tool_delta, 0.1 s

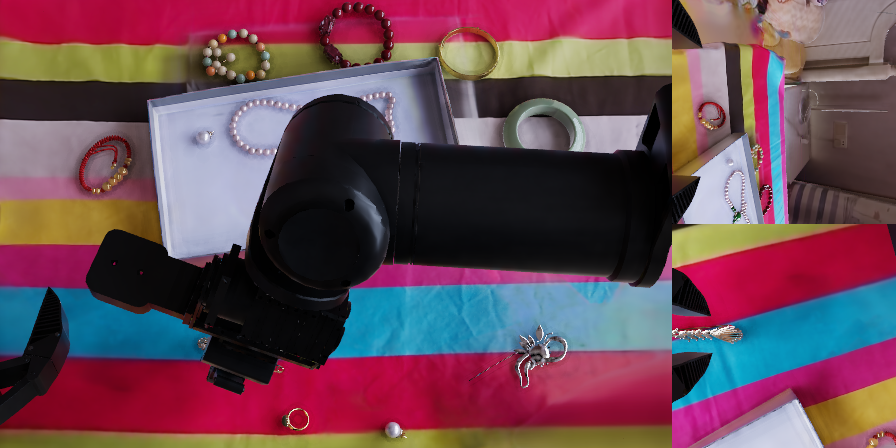R -99 804 171, -23 97 7, 30 0 95, 30. L -281 713 214, 17 29 94, 98 -2 -18, 94. Camera 851, -1 94 34, 100 1 0

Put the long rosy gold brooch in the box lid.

R497500502500500501501 L500500500
